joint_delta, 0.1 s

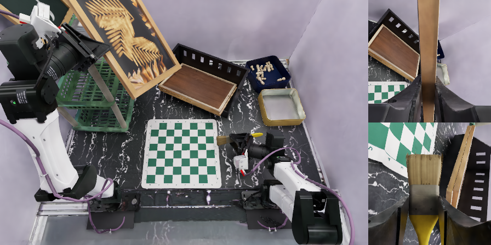R joints -1 54 9 3 -61 -107, 228 -178 85, 37 87 -33, 44 14 89, 37. L joints 3 85 140 -67 25 -41, 289 232 542, 91 -37 -18, -14 -69 71, 14. Camera -183 15 948, 50 1 -86, -1 -100 -2

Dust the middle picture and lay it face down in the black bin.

R513459511460518504463 L426469435468464531486
